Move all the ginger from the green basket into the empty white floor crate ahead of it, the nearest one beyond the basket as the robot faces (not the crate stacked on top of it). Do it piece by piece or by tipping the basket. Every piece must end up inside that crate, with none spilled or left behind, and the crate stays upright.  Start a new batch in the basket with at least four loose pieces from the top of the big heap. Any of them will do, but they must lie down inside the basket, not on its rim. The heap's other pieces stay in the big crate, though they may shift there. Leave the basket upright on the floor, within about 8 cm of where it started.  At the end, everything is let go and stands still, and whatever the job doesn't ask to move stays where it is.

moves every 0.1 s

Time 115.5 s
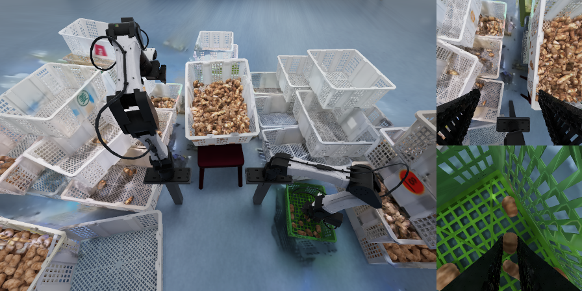C551 R630759335529590533575501433022 L431611419501589546600498502094

R498456496499502503500
R500435497500503503500
R499426506499506506500
R494427517499509510500
R482438534500512515500
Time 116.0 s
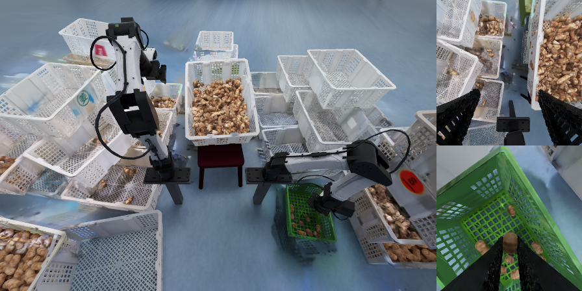C551 R628735337524593528573502432022 L431611419501589546600498502094

R471447543500516519500
R467461541500518519500
R470470534499519517500
R472475529498519515500
R479482519498517511500
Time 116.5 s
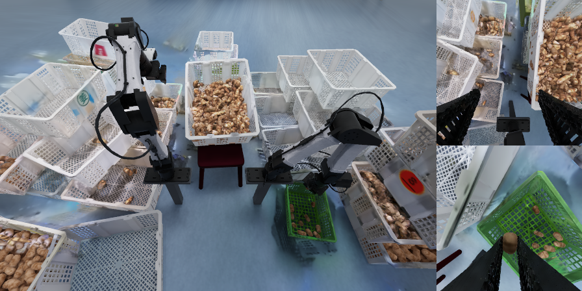C551 R617721354509597524564512424022 L431611419501589546600498502094

R480484520499516509500
R479485522499515509500
R475483529499515509500
R482485523499513507500
R481487522499514507500
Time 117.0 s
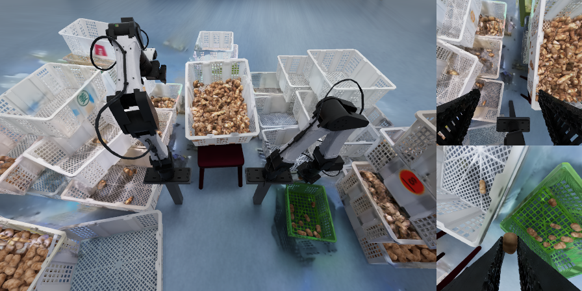C551 R609716364502598520555516418022 L431611419501589546600498502094

R478490524499515507500
R472489530499514508500
R480490523500513506500
R485493524499516506500
R485497528498518507500
